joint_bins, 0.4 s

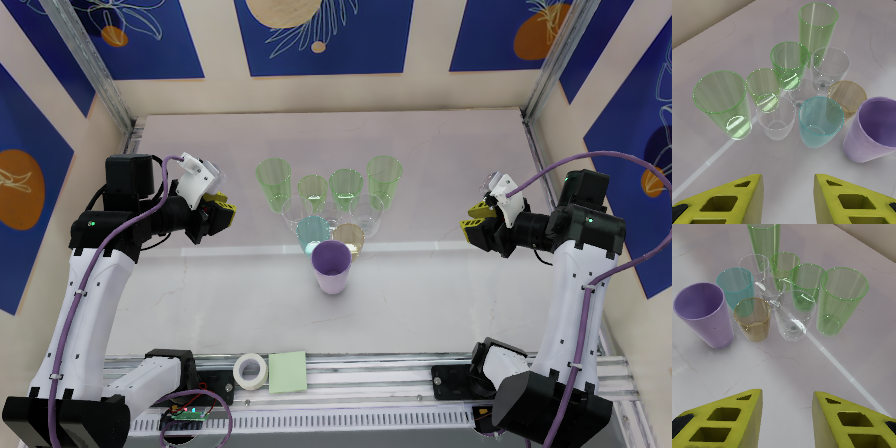R joints -23 59 66 -74 -55 -61, 228 -253 274, 53 67 -53, 78 -62 0, 25. L joints -4 61 67 -52 36 31, 268 186 282, 53 -63 -58, -76 -65 2, 24. Camera -177 -15 948, 51 0 -86, -2 -100 -2

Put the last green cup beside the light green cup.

128 128 128 128 128 128 68 133 121 127 121 136 136 69
